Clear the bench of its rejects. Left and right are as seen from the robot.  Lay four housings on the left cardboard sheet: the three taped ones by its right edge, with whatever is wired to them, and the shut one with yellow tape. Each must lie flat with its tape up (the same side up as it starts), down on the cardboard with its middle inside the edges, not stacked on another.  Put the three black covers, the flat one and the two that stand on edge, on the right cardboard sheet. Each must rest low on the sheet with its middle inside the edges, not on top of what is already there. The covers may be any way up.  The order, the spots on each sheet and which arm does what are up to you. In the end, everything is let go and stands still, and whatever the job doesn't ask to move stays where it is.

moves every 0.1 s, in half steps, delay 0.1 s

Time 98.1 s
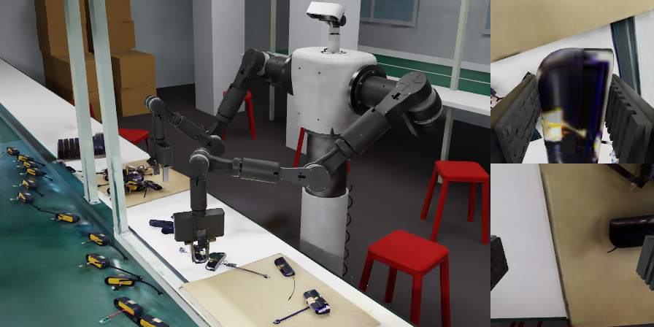C520 R419702755499600500446500584080e470682799 L469706603499600500404499472036e555646613

L513506480501496498490e510510490
L553520432503484499490e542538463
L604532375504470501490e584570433
L648536335503462499490e615582419
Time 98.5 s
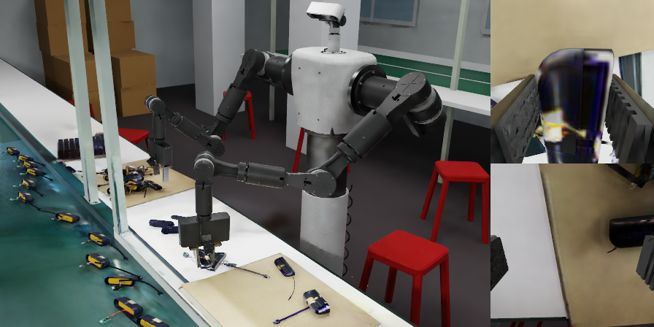C520 R419702755499600500446500584080e470682799 L480709589499600503408500461036e564652607

L670528328498460499490e629576421
L659516351494466498490e619558435
L611508404494478498490e580534460
L549504460498490499490e533512484
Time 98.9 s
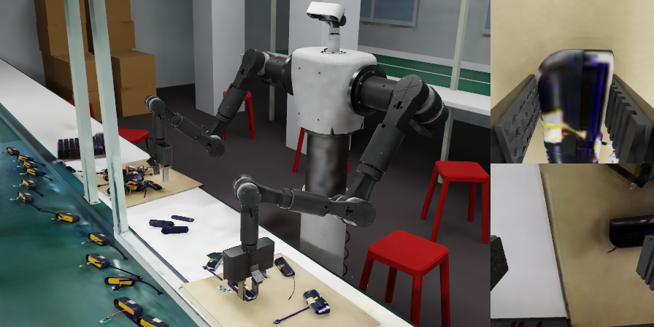C520 R419702755499600500446500584080e470682799 L508712562499600500419500442036e583664595

L511502491
hold
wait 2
L500512500
L501524503
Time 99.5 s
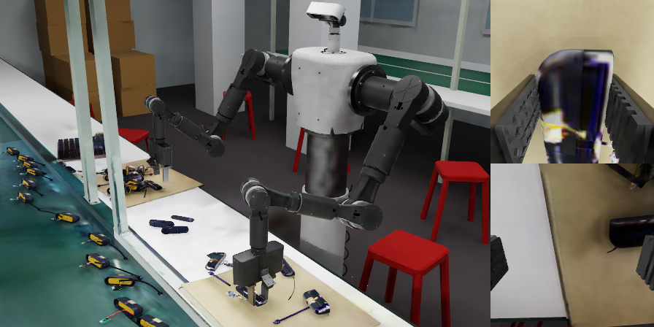C520 R419702755499600500446500584080e470682799 L512713559500600500420500440036e587665593

L501526503
L502522501
L502516501
L502514501
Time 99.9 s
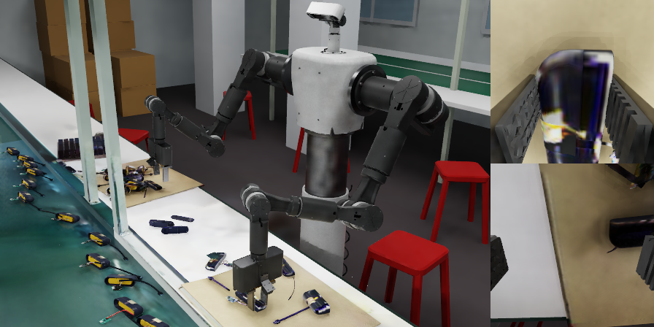C520 R419702755499600500446500584080e470682799 L512717559499600500421500439036e587667594

L502506501500502500519
L502500501500502500519
L500488500500500500513
L500476500
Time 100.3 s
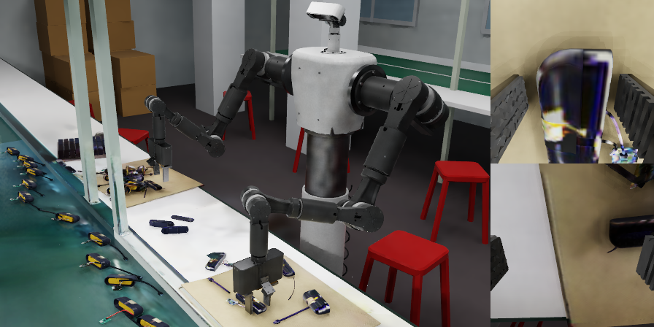C520 R419702755499600500446500584080e470682799 L512718559500600500420500440054e588667594

L498472499
L498472499
L498470499
L498472499
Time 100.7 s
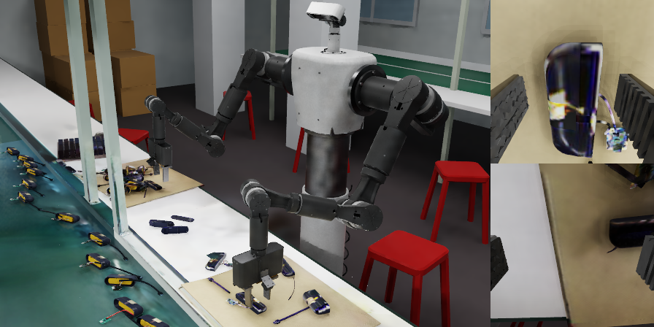C520 R419702755499600500446500584080e470682799 L512713559500600500420500440054e587666593

L498484499
L498494499
hold
hold
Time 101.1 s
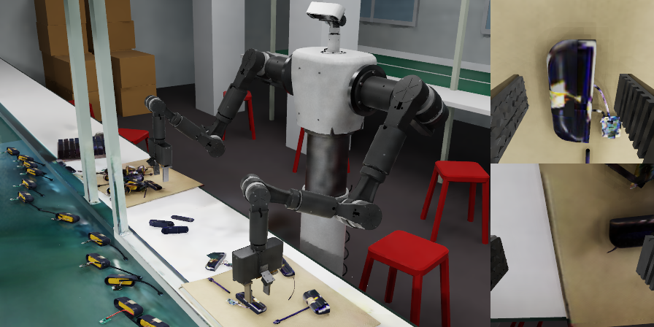C520 R419702755499600500446500584080e470682799 L511710559499600500420500440054e585664593

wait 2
L487502515500508500500e493498503
L450506556502530501500e473490511
L410510604502554501500e451480522
L388512644502572501500e433470532
L389510664500582500500e425462539
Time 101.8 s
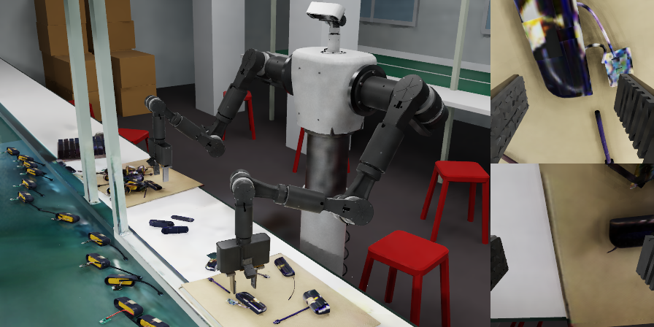C520 R419702755499600500446500584080e470682799 L499712575499600501406500466054e579662596

L401506667499580502500e426458542
L420504651497572501500e433460542
L446504616496556499500e446464536
L468500568497534501500e467478524
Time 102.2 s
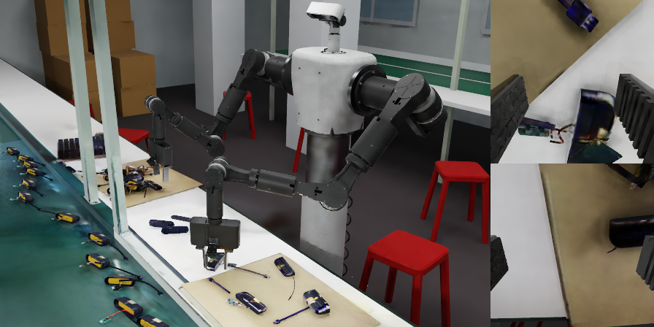C520 R419702755499600500446500584080e470682799 L480714607500600501402499522054e566654603

L488500525498512499500e486490510
L498500506
hold
hold
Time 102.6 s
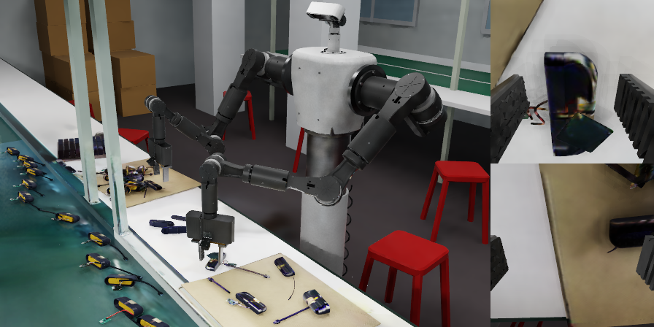C520 R419702755499600500446500584080e470682799 L477714613500600500405500532054e562652606

hold
L501504506e502504501
L503510514e504510505
L504510515e504512505
L503506509e503506502
L501502503
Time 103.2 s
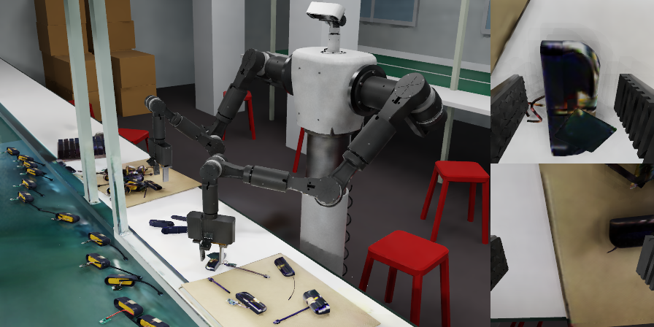C520 R419702755499600500446500584080e470682799 L478715615500600500405500531054e562653607

hold
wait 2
Le502504501
L501502496e502506504
L501502496e502506504
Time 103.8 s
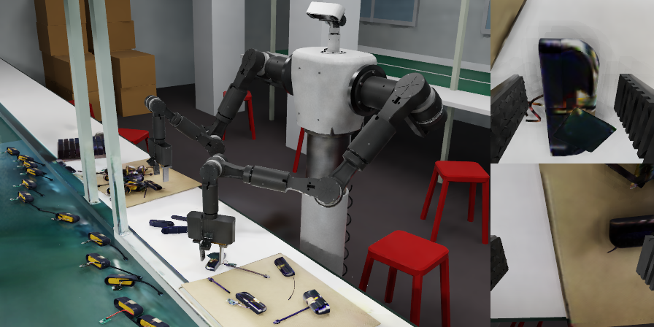C520 R419702755499600500446500584080e470682799 L478715615500600500405500531054e562653607

Le502504501
hold
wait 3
L500510500e503504502
L501528498e506510506
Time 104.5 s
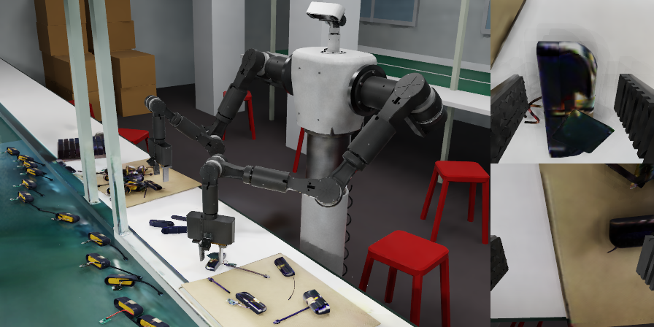C520 R419702755499600500446500584080e470682799 L477716615500600500405500532054e562654607

L501530498e504512508
L502516501e502506504
hold
hold
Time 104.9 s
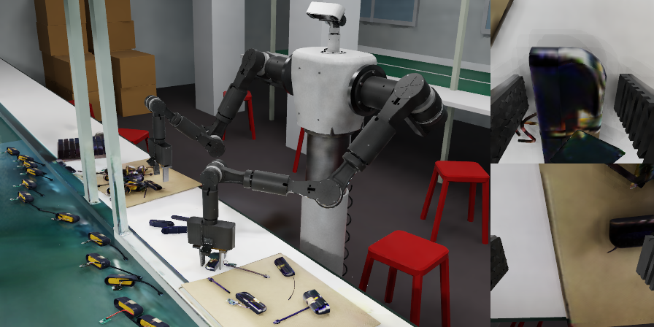C520 R419702755499600500446500584080e470682799 L478720615500600500405500532054e563655608

hold
hold
L500500500500500500460
L501500498500500500460
L501500498500500500463
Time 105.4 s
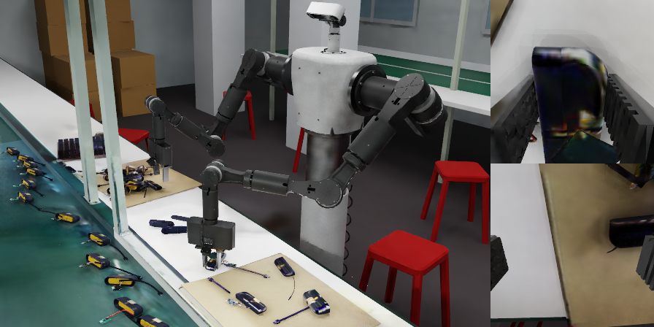C520 R419702755499600500446500584080e470682799 L477720615500600500405500532037e563655608

L500500500500500500464
L500500500500500500464
L500500500500500500464
L500488500
L500476500
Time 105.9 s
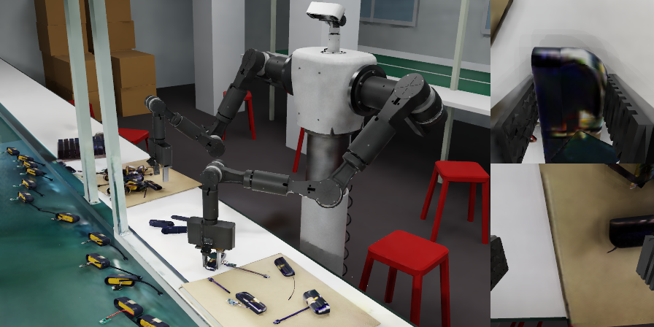C520 R419702755499600500446500584080e470682799 L477720615500600500405500532037e563655608

L498470499
L498470499
L498472499
L498484499e500488486
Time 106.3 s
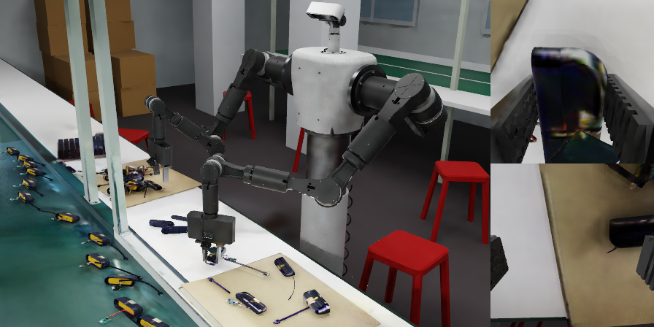C520 R419702755499600500446500584080e470682799 L478714615500600500405500532037e562654608

L498496499e501490488
L501498496
hold
hold
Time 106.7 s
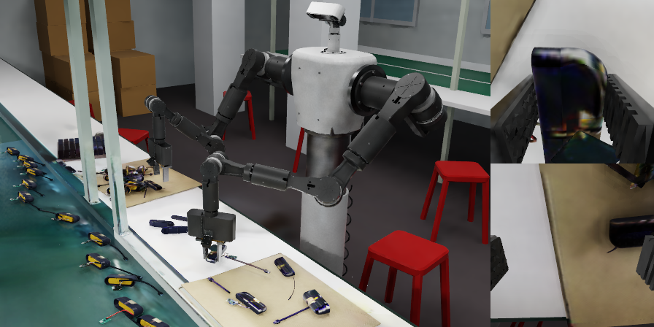C520 R419702755499600500446500584080e470682799 L478713615501600501405500532037e563652605

L510502482500506500490e512502482
L536504440499520502490e539504442
L569504395499534502490e575502401
L594502375498540499490e596494384
L599498386498538499490e596488394
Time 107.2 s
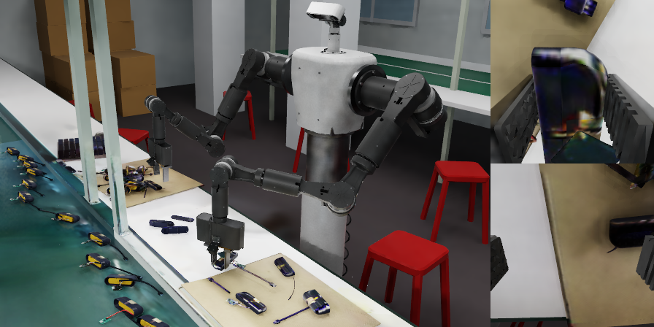C520 R419702755499600500446500584080e470682799 L487713601499600501414499550037e572652593

L572498423498524499490e569490431
L534500465497508498490e529494471
L507500493
hold
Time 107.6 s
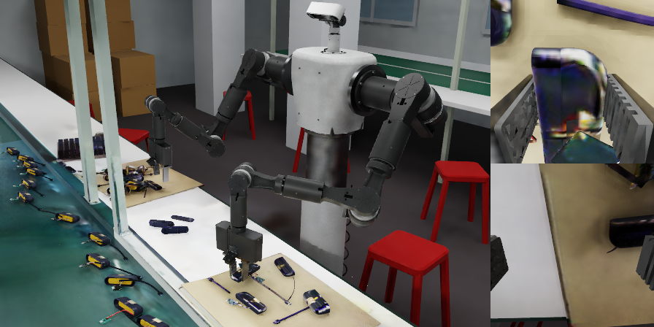C520 R419702755499600500446500584080e470682799 L499713588500600500422500563037e584651580

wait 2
L500512500
L500526500
L502528501
L502520501e503522517
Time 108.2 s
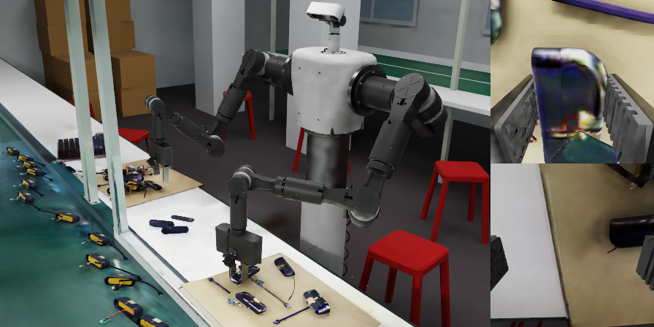C520 R419702755499600500446500584080e470682799 L498715589500600500422500563037e584652581

L502514501e502522518
L500514507
L501506503502500501516
L500500500500500500516
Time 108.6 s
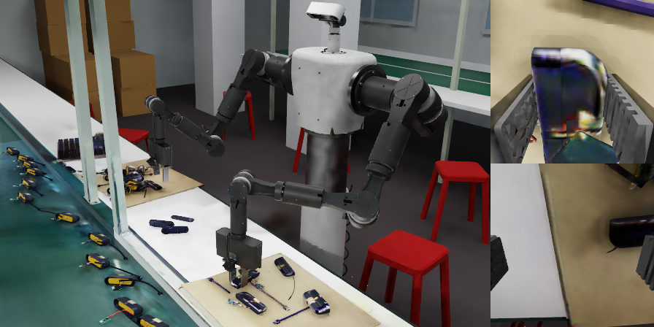C520 R419702755499600500446500584080e470682799 L499719589500600500422500563041e584655583

L500486500500500500511
L499474502
L498472499
L498472499e495498504
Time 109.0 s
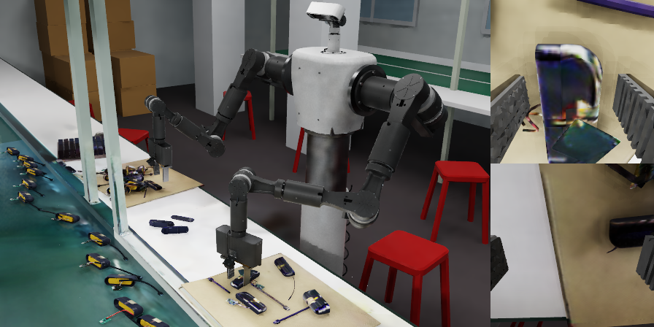C520 R419702755499600500446500584080e470682799 L498715589499600500423499564053e584654583

L498470499e495498504
L498472503
L499472502
L498472499
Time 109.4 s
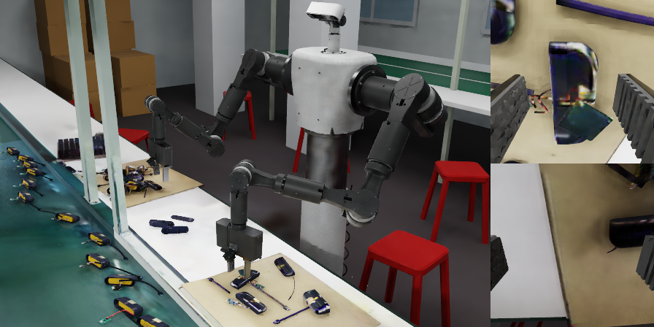C520 R419702755499600500446500584080e470682799 L499710589500600500423500563053e583653583

L498484499
L500496500
L500500500
hold
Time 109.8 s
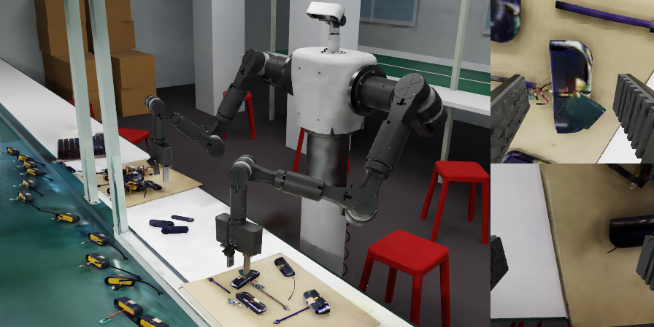C520 R419702755499600500446500584080e471682799 L498707589499600500423499563053e583652582

hold
R502502494500502500500e503500495
R505508482498510499500e508502481
R509514462498522499500e516502465
R516518444498530496500e522502450
R525522428499534494500e531502436
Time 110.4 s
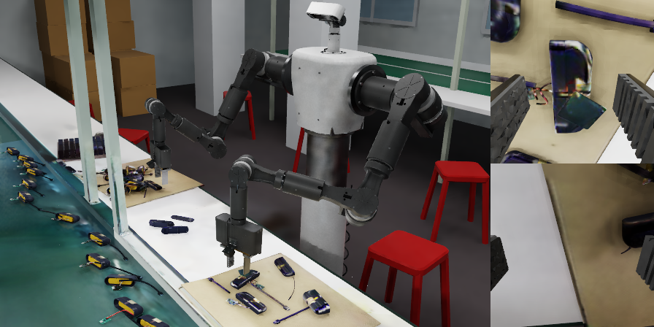C520 R420704751500600499458500591080e473682794 L498707589499600500423499563053e583652582

R528524415498538496500e538498426
R535522405498542496500e544496421
R544518399499544494500e547490416
R547514394499542497500e550486415
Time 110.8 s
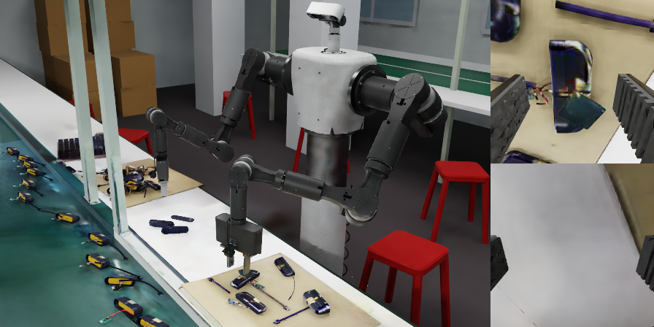C520 R425709734502600499490501599080e481682780 L498707589499600500423499563053e583652582

R549508396501540498500e552482417
R553502401499536497500e551478421
R551498407500532500500e550476430
R548494419500528500500e543476440
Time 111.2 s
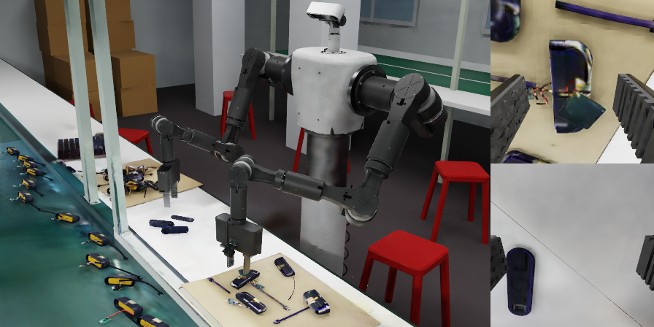C520 R434711714502600500522499598080e491678763 L498707589499600500423499563053e583652582

R540492433499522502500e537478453
R530492448499516502500e529484464
R520494470500508500500e516488480
R509496487e506496492
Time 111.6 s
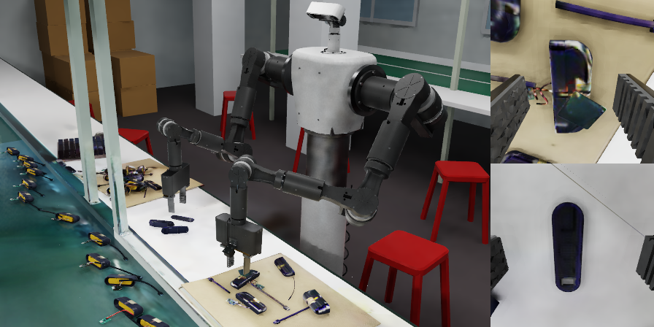C520 R441710702501600500537499593080e498674754 L498707589499600500423499563053e583652582

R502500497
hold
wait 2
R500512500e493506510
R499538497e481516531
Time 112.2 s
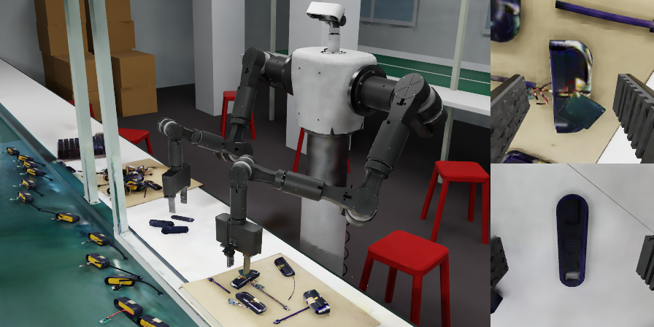C520 R442710700501600500538500593080e497674755 L498707589499600500423499563053e583652582

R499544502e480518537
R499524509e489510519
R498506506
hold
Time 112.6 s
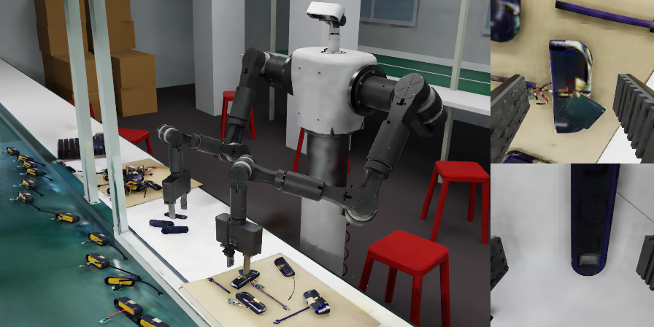C520 R442715700500600500538500593080e495676758 L498707589499600500423499563053e583652582

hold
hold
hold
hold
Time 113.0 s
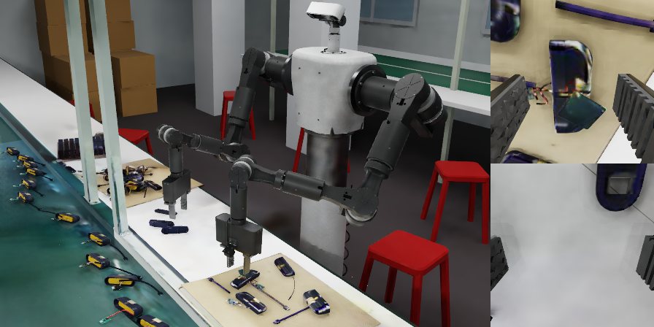C520 R442715700500600500538500593080e495676758 L498707589499600500423499563053e583652582

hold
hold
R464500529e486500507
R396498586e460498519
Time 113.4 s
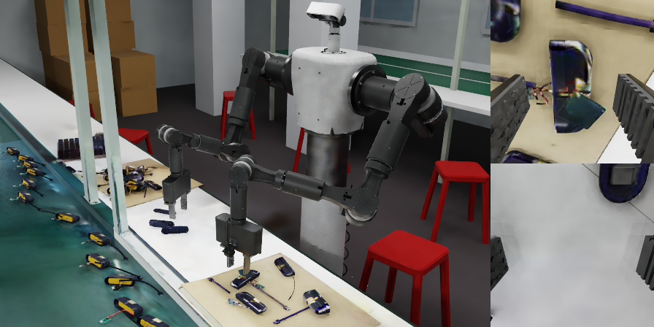C520 R441716701501600500537500593080e494676759 L498707589499600500423499563053e583652582

R386498601e454498522
R442498553e475498512
R487498513
hold
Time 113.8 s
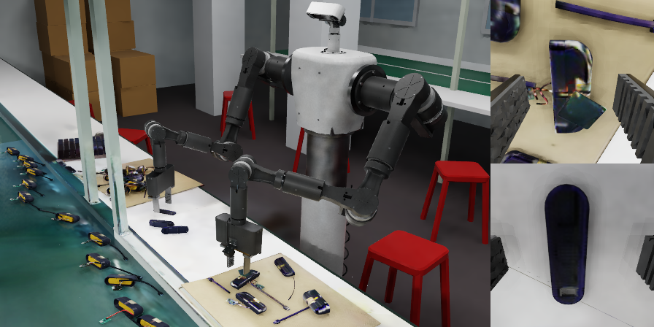C520 R425716716501600501537499593080e488676762 L498707589499600500423499563053e583652582

hold
hold
R507506493500500500468
R515512488500500500468
R518512488500500500484
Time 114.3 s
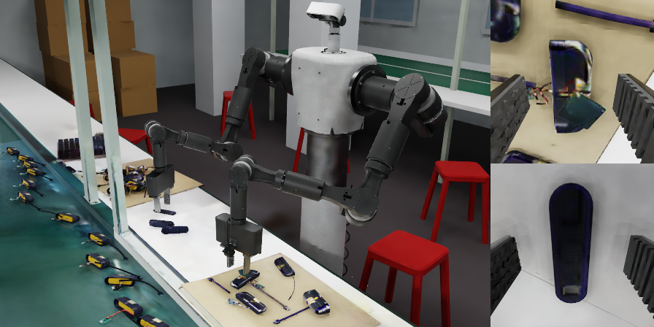C520 R425716714500600500538500593058e489676762 L498707589499600500423499563053e583652582

R511516495
R506518499e491510520
R502514501e487508523
R496512507500500500489
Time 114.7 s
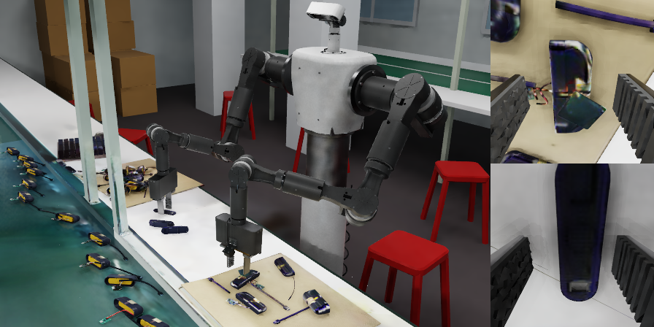C520 R428719713500600500538500593049e490677763 L498707589499600500423499563053e583652582

R499510502500500500489
R502506501500500500460
R502502501500500500461
R500500500500500500474
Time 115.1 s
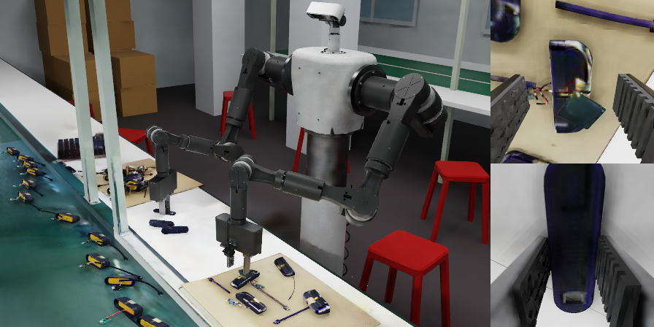C520 R427720713500600500537500593027e489678764 L498707589499600500423499563053e583652582

R500500500500500500474
R500500500500500500474
R500490500
R500478500
R500472500e479494505
R498470499e478494507
R494472501
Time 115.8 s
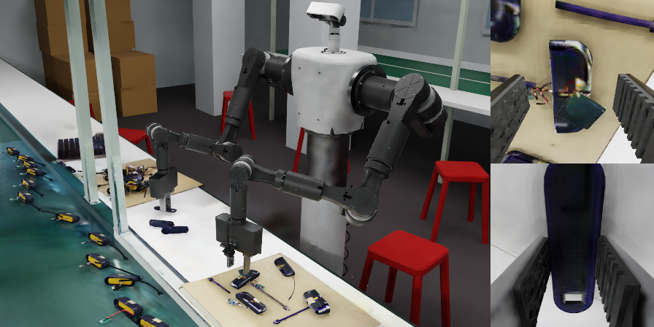C520 R428716713501600500538500593027e488677765 L498707589499600500423499563053e583652582

R498484499
R498494499
hold
hold
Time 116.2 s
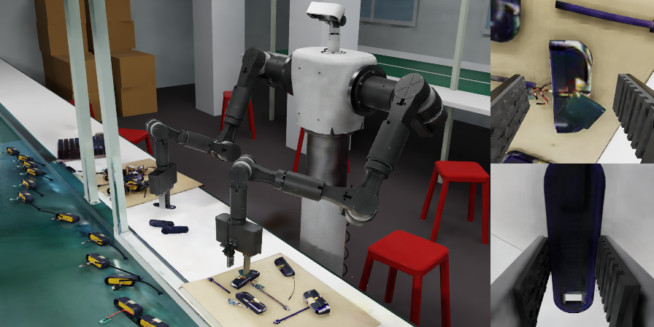C520 R428714713500600500538500593027e486677765 L498707589499600500423499563053e583652582

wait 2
R497500505e495500504
R488500518499506502490e485506522
R474500535496510502490e474512545
R464500553495512504490e464518567
R459498571496516507490e457520589
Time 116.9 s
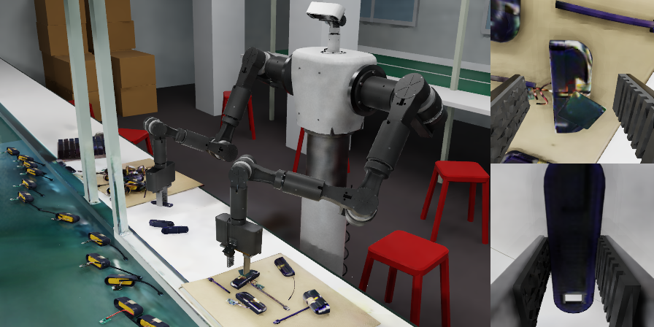C520 R424713717499600497542503591027e482678772 L498707589499600500423499563053e583652582

R459494586496516507490e450518609
R462488595496514507490e449510622
R468484604497512508490e448502634
R482482609499512504490e448492641
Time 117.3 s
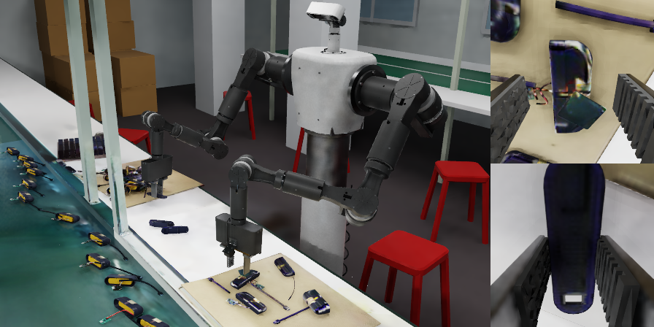C520 R417710736494599491553511584026e471680797 L498707589499600500423499563053e583652582

R494478612503510502490e451478643
R504476612504506501490e455468641
R515476607506504499490e461460636
R525476602508502498490e468452626
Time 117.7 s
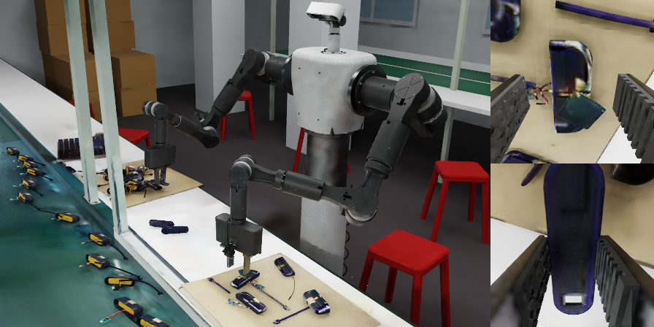C520 R418705754495599491558511581026e462676822 L498707589499600500423499563053e583652582

R531478596509502497490e474448610
R532480585511502495490e480450593
R529484571511500495490e484454574
R523488555509500497490e490464554
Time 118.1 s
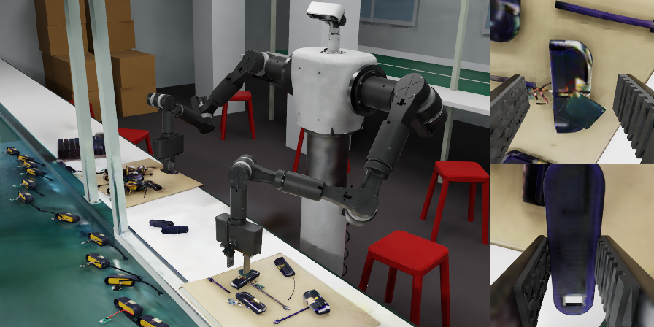C520 R426701772499600496559504581026e457667843 L498707589499600500423499563053e583652582

R514492533506500499490e495478533
R504498512e498490513
R499500504
hold
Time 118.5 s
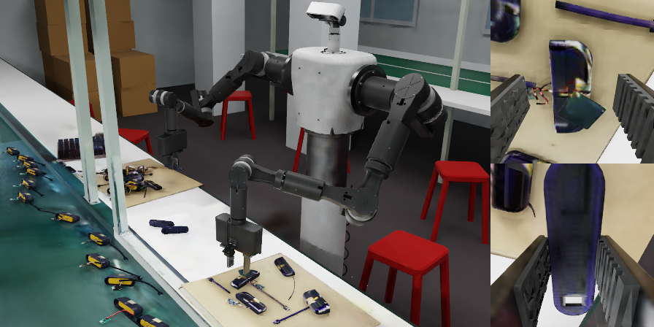C520 R428699778500600500559500581026e457663850 L498707589499600500423499563053e583652582

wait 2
R499542497e515514503
R499618497e544536513
R509634504e552540516
R516570508e529522507
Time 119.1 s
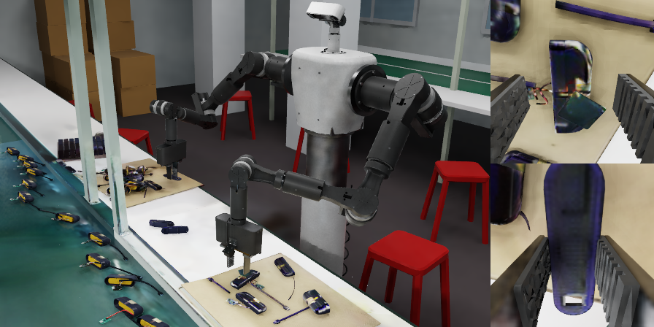C520 R427714777498600499559501581026e461666852 L498707589499600500423499563053e583652582

R509516504
hold
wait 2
R500498500500500500515
R500498500500500500515
